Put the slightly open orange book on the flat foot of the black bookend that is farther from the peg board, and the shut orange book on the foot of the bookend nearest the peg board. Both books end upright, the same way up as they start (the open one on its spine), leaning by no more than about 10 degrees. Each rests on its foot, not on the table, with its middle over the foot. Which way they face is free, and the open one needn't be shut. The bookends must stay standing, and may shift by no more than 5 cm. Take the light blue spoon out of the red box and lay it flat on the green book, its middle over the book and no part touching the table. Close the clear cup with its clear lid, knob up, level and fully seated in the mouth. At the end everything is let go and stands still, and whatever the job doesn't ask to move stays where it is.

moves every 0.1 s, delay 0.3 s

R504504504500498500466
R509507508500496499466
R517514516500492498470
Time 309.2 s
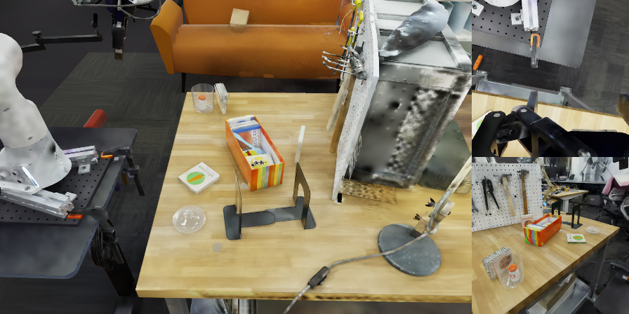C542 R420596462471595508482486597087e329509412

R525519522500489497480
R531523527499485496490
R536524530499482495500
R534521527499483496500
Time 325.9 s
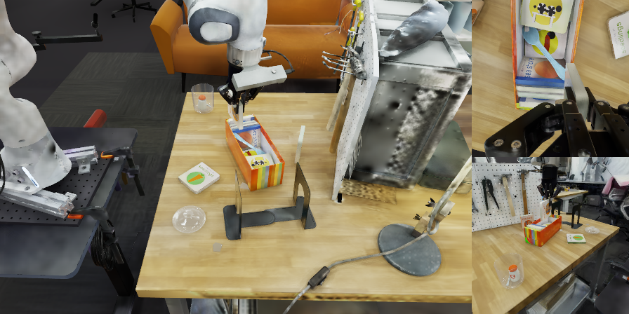C542 R504634446494599512408499462014e403516416

R520506466500498500490
R522508464
R523509459500498500490
R521509466
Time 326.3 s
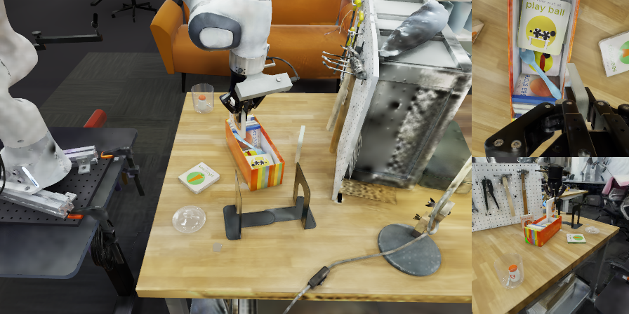C542 R506634435494599512408499460014e403516414

R522510464500498500490
R523510462
R524510457500497500490
R522510464
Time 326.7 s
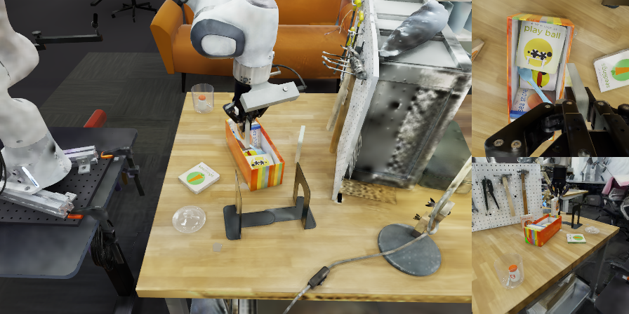C542 R509634423494599512409500459014e405518410

R522510462
R523511460
R524511455499498500490
R522510463
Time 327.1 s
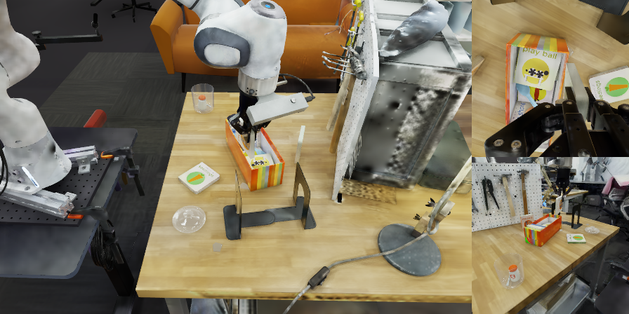C542 R512635412494599513410501457014e407520407

R522511460
R522512458498498501490
R523512454498497501490
R521511462498498501490
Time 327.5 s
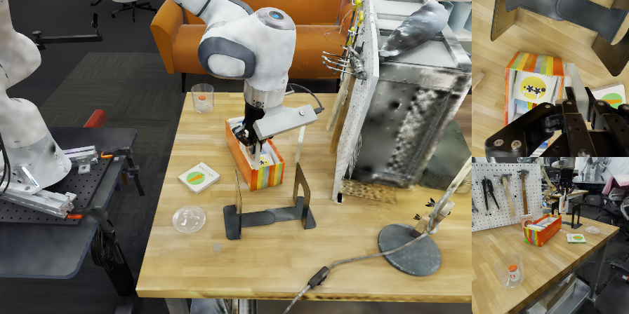C542 R515636403495599514410501456014e410522404

R520512464497498501490
R519512467497498501490
R519512469497498501490
R518511470497498501490
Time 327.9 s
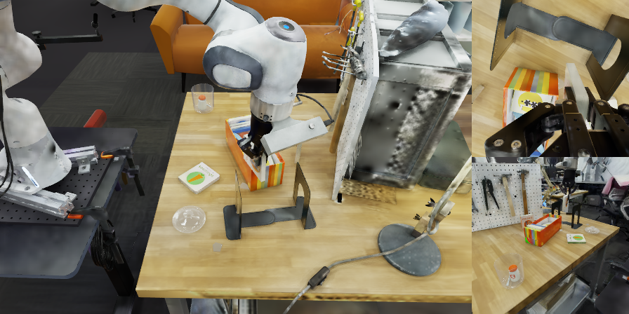C542 R518636393494599515411501455014e412525400

R515511476
R514511479
R513510481
R512510481
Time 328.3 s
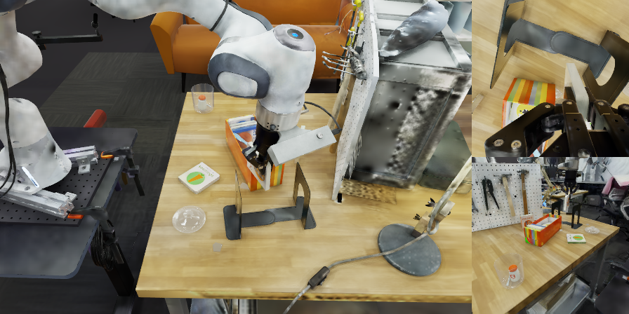C542 R521637386494599514411501454014e415528398

R512510481
R511510480
R510510483
R510510483
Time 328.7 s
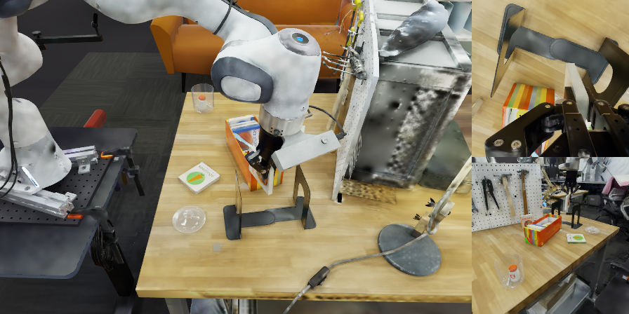C542 R522637383494599514411501454014e416530396

R510510484
R510510486497499501490
R509510488497499501490
R508510489497499501490
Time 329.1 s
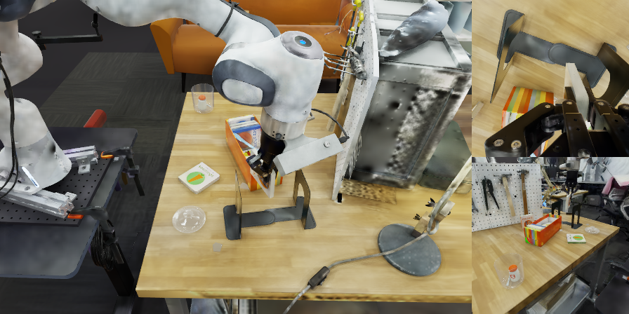C542 R523637381494599514411501454014e417531396

R508510490497499501490
R508510490497499501490
R507509492
R506507494
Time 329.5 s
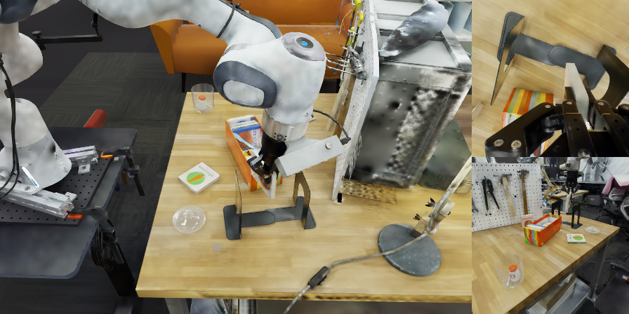C542 R523638380494599514412501453014e417532395

R504503497
R502500500
R500497501
R499497502
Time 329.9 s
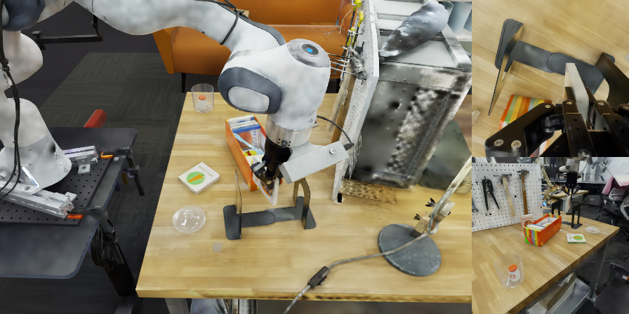C542 R525640377493599512412500452014e419534394

R498498502
R497499501
R497499500
R497499500
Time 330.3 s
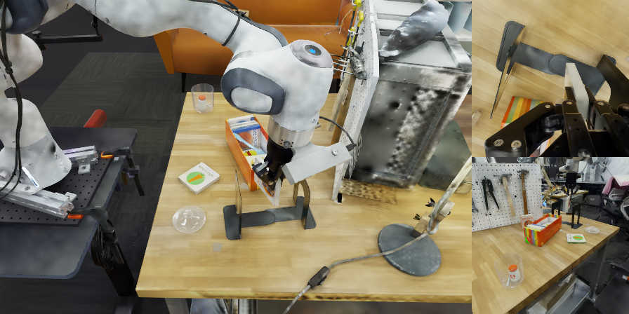C542 R526640377493599512412500452014e420535394

R497499500
R497499501
R497499501
R497499501
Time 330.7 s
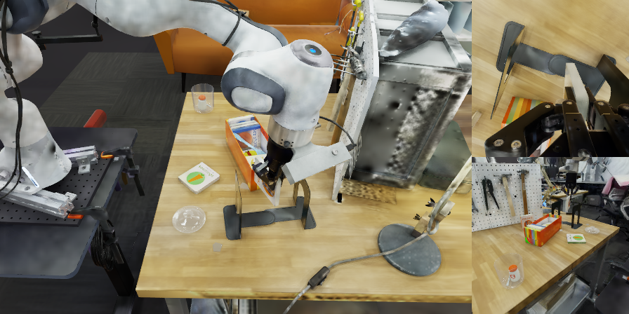C542 R526640377493599512412499452014e420535394

R497499501
R497499501
R498499501
R498499501
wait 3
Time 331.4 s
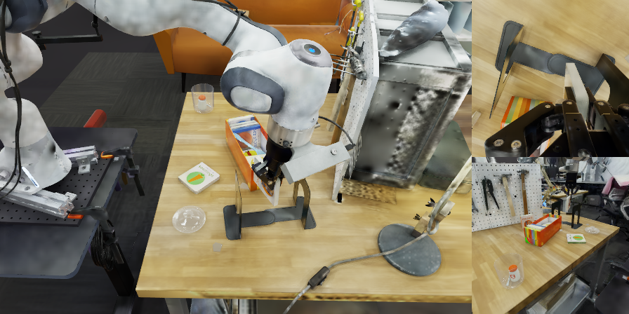C542 R525640377493599512412499452014e420534394

hold
R502500499
R502500499
R502510499500502499490
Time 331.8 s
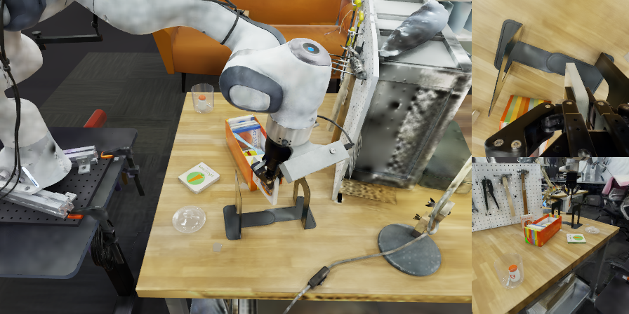C542 R524640378492599512412499452014e419534395

R503520499500503499490
R503534498500506499490
R505546498500508499490
R506540498500506499490
R508541499501505499490
R509538500501504498490
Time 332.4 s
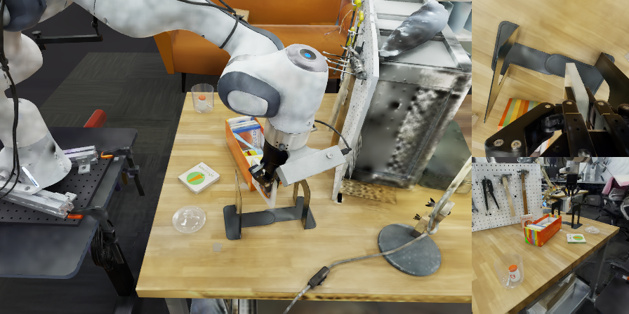C542 R523644377493599512410498455014e420535394

R510535500500504498490
R509530500500503498490
R509526501
R509523501
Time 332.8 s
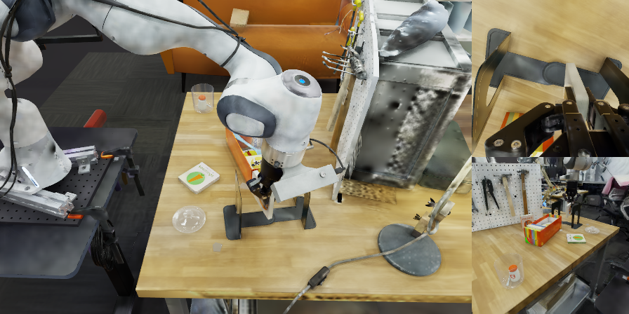C542 R523654377493599512408498460014e422538393

R509521500
R509520500
R508519499
R509516499
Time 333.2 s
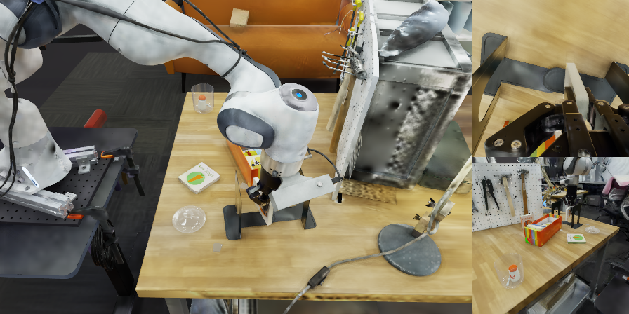C542 R523660377493599512408498461014e424541393

R509515499
R509516500
R509516500
R509514500
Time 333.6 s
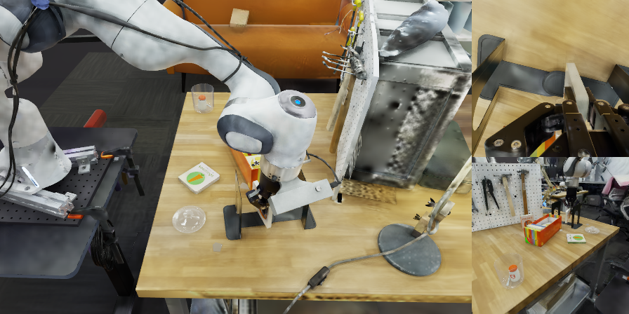C542 R523663377493599512408498462014e424542392

R509512499
R509510499
R509508499
R509508499
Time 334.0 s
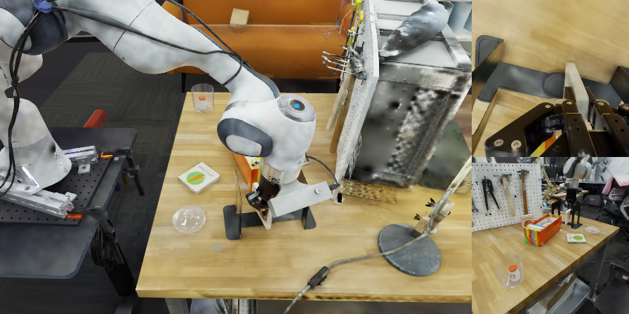C542 R523665377493599512408498462014e425543392

R509508499
R508507499
R507506499
R506503499
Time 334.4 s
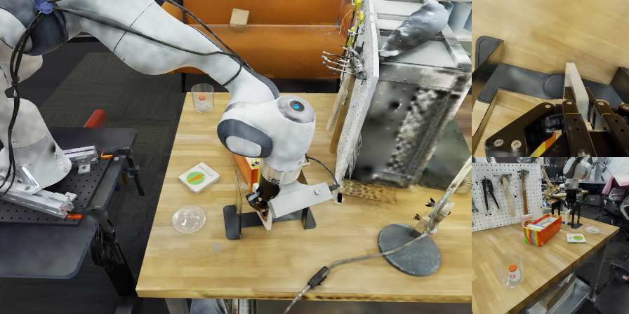C542 R523666377494599512408499462014e425543392

R505501500
R503499500
hold
hold
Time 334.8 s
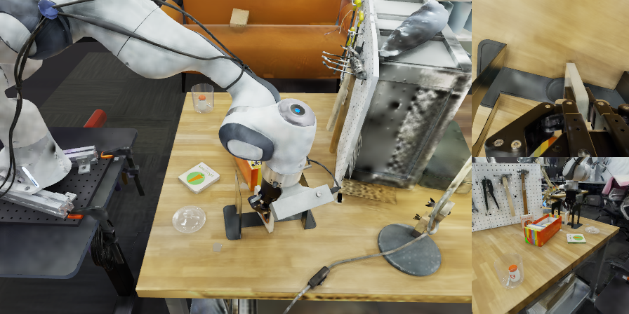C542 R525667377494599512408499462014e426545392

R498499501
R498499501
R498499501
R498499501
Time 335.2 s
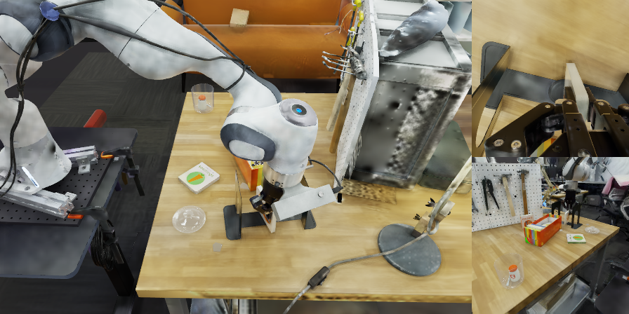C542 R526667377495599512408500462014e426545392

R498499501
R498499501
R498499501
R498499501
R497499501
R498499500
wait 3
R499499500500500500536
R499499500500500500536
R499499500500500500534
R499499500500500500525
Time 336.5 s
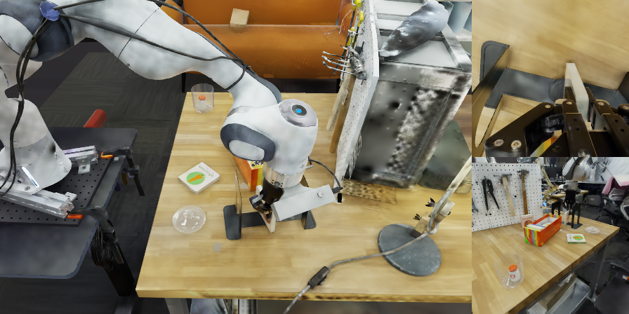C542 R525668377495599512407500462014e426545392

R499499500500500500515
R499499500500500500506
hold
hold
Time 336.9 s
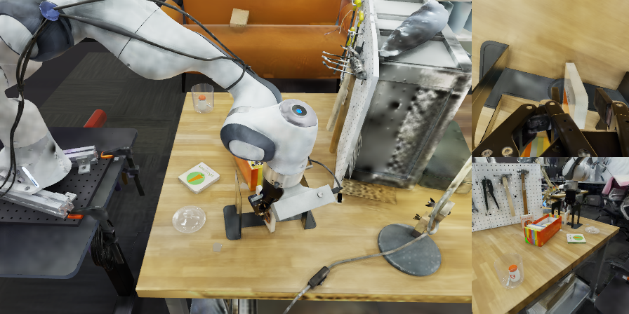C542 R525668377495599512407500462046e426545392

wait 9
R497493501
R494486501
R495472501
R495461501
R497448503
R498439505
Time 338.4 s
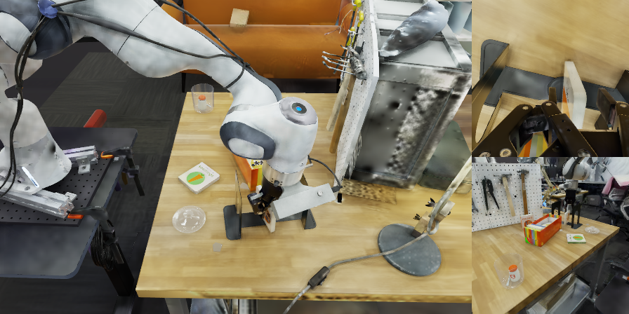C542 R525666377494599512407499462049e426544393

R502438513501503500506
R507441522501507500506
R510457528500515501500
R513471530500522502500
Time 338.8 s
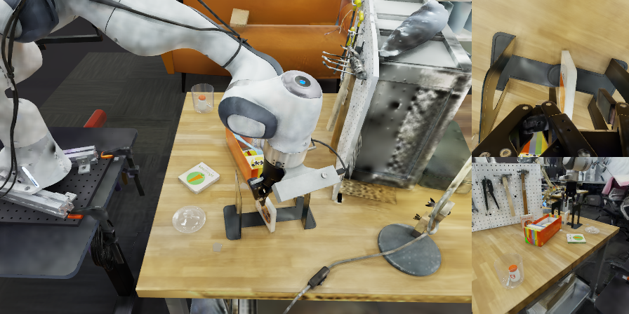C542 R525651377494599512408499462050e422538394

R515484530500526502500
R515492526501528503500
R516497523501529503500
R516498520500530502500
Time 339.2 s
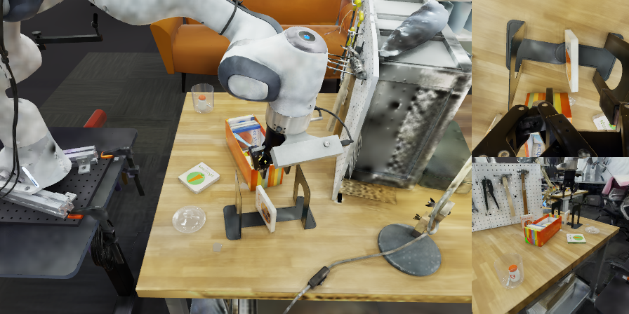C542 R526636385495599514403499475055e418531398

R517498519500530502500
R518499519500530502500
R519500519500530501500
R520501518500530500500
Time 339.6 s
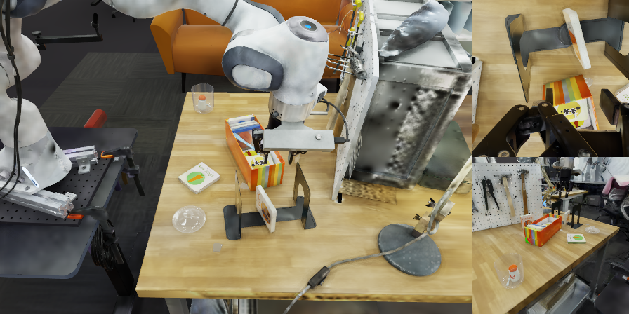C542 R528635393496599516400496502055e419531401

R520503517500531500500
R520504517500531499500
R519506517500531499500
R518507517500530499500
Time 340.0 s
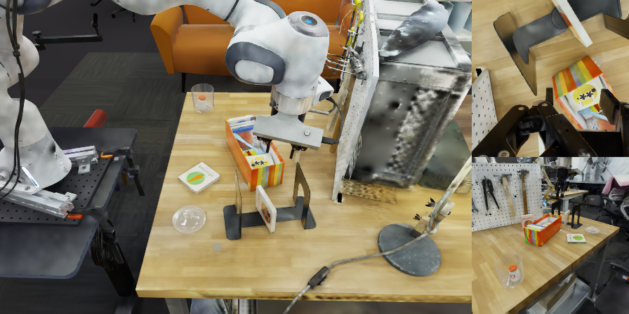C542 R531634401498598519406491534055e419531404

R517509516500530499500
R516509516500530499500
R515509516500531499500
R515509516500531499500
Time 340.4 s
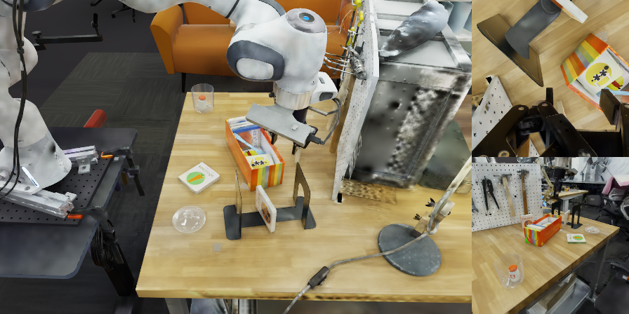C542 R534634406502598520418490556055e420531407

R514509516500530499500
R513508516500530499500
R513508515501530498500
R513508515501530498500
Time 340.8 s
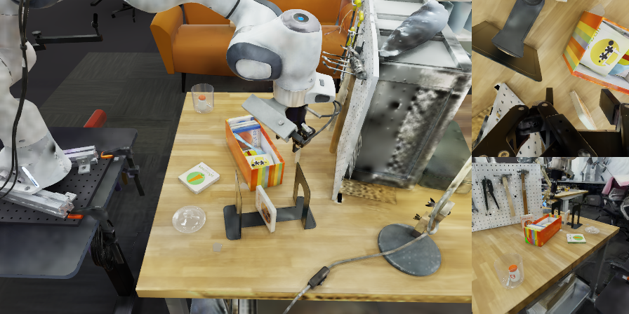C542 R538636412507598520441487580055e420531410

R512508515501530498500
R511508515500530498500
R511507516500530498500
R510507516500530498500
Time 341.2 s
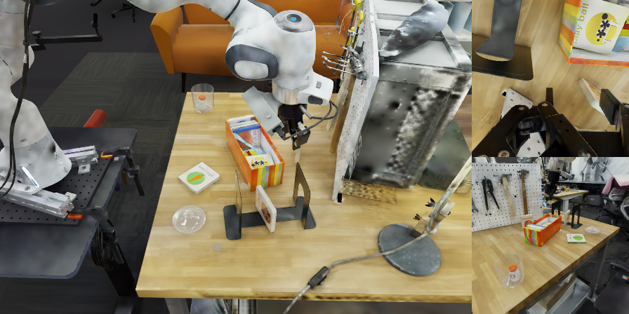C542 R540638417512597520463486592055e421531413

R510507517501530497500
R510507516501530497500
R510508516501530497500
R510508516500530497500
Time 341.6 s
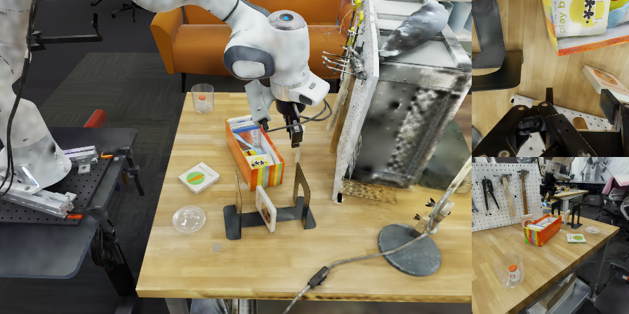C542 R542640421517597517491484598055e421531417

R511508517500530497500
R511509518500530497500
R512510518500530496500
R514512517500529496500
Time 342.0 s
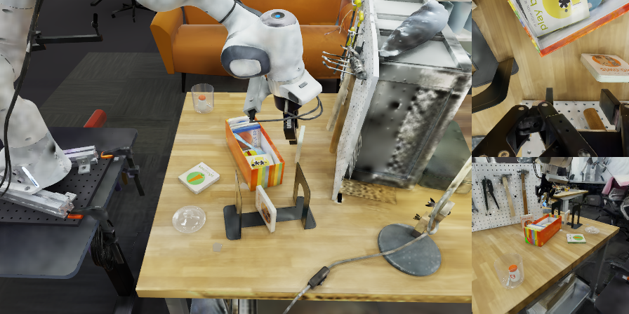C542 R544641427523597512523483596055e420531423

R515514517499529496500
R516516517499529496500
R517516517498529496500
R518516518498528496500
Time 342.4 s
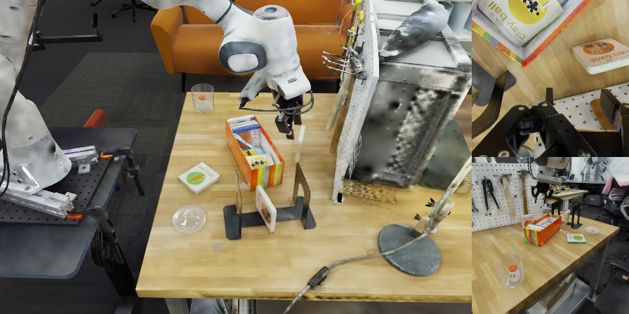C542 R545641432526596507547480586055e419531429

R520515519497528495500
R523515519496528495500
R524515520496528495500
R524516521495527495500
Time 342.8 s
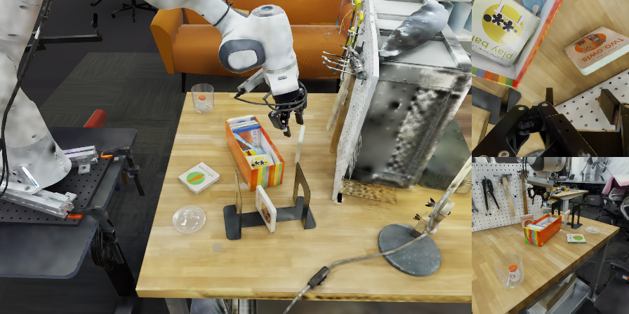C542 R545643437528596501570479568055e419534437

R524516522495527496500
R522517522495527497500
R523517523495527497500
R523517524494527497500
